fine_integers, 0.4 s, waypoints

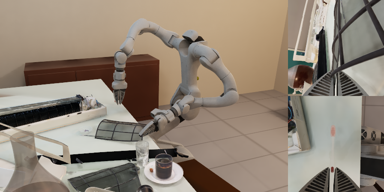R 519 -50 101, 5 -6 -100, -100 -2 -5, 10. L 490 351 44, 92 27 -30, -22 -31 -93, 5. Camera 963 1684 803, -32 -88 -34, -94 34 0
51945,-4987,10094,22367,-21917,1207,1015,48966,35061,4358,-17415,10114,-10184,472

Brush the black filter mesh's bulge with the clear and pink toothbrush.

51731,-6574,8086,22103,-21652,1202,0,47416,34593,4577,-17874,8547,-9244,0
